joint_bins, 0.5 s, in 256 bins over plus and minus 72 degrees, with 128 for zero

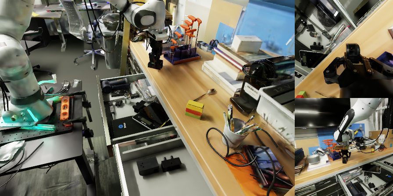R joints 27 32 -15 -98 8 130 50, 654 158 367, 0 -2 -100, 66 75 -1, 44. Camera 363 -742 859, 20 75 -63, 97 -25 0

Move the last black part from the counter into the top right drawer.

128 128 128 128 128 128 128 11
